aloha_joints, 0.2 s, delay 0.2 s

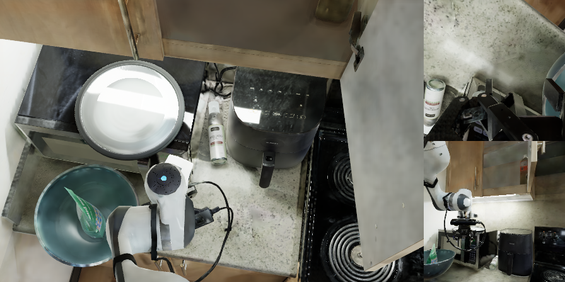R joints -6 -4 19 -134 3 137 -18, 517 120 221, 12 5 -99, -49 87 -2, 66. Camera 162 -20 1532, 38 3 -92, 9 -100 0
[-0.105, -0.076, 0.326, -2.331, 0.056, 2.392, -0.314, 0.75]

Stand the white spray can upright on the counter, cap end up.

[-0.154, -0.033, 0.267, -2.376, 0.093, 2.568, -0.410, 0.75]
